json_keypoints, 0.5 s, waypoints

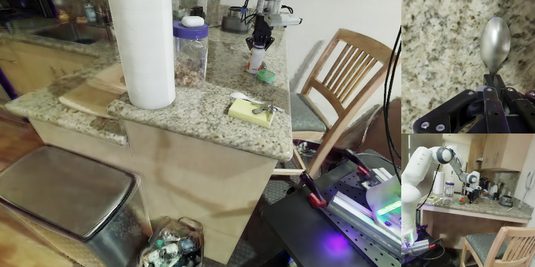R 657 1 16, -1 0 -100, 8 100 0, 6. Camera 31 620 311, 65 -38 -66, -46 -88 6
{"arm": {"points": [658.1, 0.4, 135.7, 656.4, -11.9, 15.6, 658.3, 13.7, 15.7]}}

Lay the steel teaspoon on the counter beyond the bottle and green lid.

{"arm": {"points": [658.4, 0.9, 135.7, 655.0, -27.2, 15.7, 659.7, 28.9, 15.6]}}
